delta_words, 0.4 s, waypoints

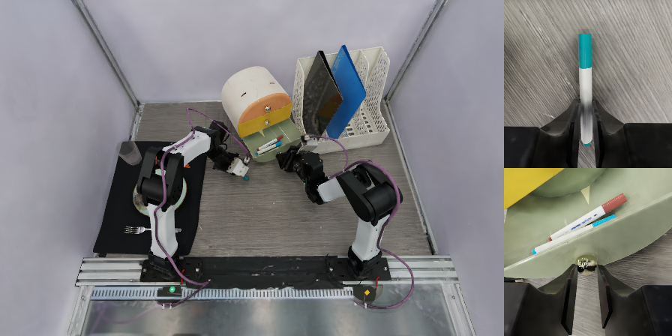R 86 898 567, -42 24 87, 83 49 27, 22. L -104 944 527, 52 85 -11, -50 19 -85, 12. Camera 963, -3 87 50, 100 3 0

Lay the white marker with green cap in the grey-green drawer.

R right 0 close 22 L right 19 up 71 near 2 tipnear 1 ccw 13 tipright 3 close 12
